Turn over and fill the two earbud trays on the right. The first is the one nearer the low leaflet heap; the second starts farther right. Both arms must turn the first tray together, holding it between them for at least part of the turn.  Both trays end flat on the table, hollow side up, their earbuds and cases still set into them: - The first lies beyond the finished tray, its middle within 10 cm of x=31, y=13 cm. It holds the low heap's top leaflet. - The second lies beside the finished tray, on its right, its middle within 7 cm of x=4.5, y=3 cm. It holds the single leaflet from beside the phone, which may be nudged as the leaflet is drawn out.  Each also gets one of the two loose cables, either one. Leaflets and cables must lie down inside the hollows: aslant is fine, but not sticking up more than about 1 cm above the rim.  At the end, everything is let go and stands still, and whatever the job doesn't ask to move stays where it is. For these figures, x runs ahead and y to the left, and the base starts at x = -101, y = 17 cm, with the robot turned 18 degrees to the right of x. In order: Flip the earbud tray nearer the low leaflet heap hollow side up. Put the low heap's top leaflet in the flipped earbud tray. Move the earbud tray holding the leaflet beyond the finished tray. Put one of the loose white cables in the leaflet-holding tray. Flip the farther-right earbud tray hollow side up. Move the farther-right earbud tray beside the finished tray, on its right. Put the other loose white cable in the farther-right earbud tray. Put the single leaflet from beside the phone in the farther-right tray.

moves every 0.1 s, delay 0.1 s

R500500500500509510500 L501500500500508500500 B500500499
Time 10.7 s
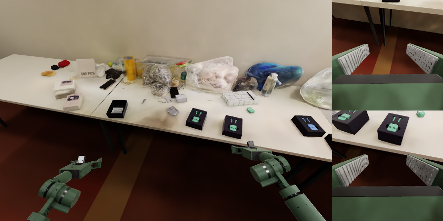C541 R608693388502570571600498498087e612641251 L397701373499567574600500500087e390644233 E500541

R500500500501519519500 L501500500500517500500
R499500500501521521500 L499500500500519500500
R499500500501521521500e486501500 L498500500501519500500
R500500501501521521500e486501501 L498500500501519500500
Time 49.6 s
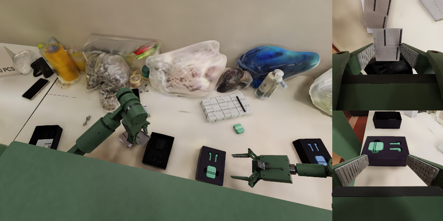C558 R576686294425564519525500597087e615635207 L473688328502600498555501583063e423631282 E512558

L532494489500488501500e516492509
L530494489501489501500e515493508
L527494490501489501500e514493507
L524494491501490501500e513493507
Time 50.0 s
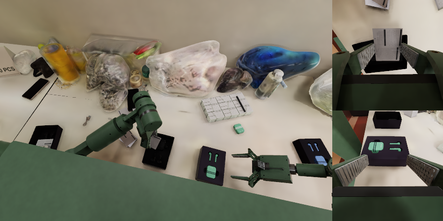C558 R576686294425564519525500597087e615635207 L486686323501600498539501592063e429628285 E512558

L520495492501492501500e511494506
L515496494501493501500e509495504
L510497496501495500500e506497502
L506498497e503498501
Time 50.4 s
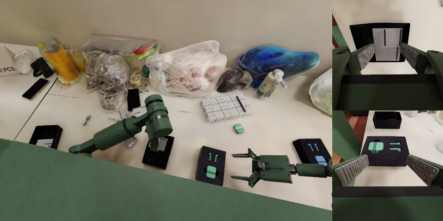C558 R576686294425564519525500597087e615635207 L494684320500600500527500596063e434625288 E512558

L502499499e502499501
hold
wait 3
L500515500e497503498
L498542499e488508493
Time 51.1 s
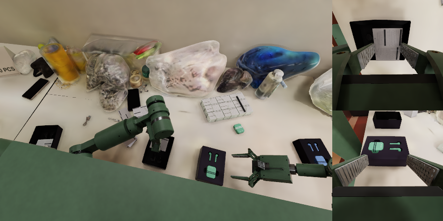C558 R576686294425564519525500597087e615635207 L495685319500600500526500597063e434625287 E512558

L495546497e486509492
L495524497e493504496
L498505498
hold
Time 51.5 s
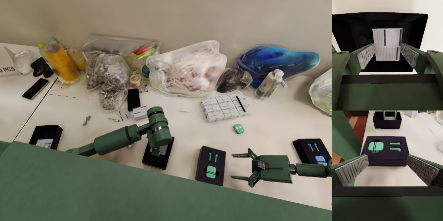C558 R576686294425564519525500597087e615635207 L494698319500600500526500597063e430628285 E512558

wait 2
L500500500500500500514
L500500500500500500513
L500494500500500500511e511501488
L500488500e514500485
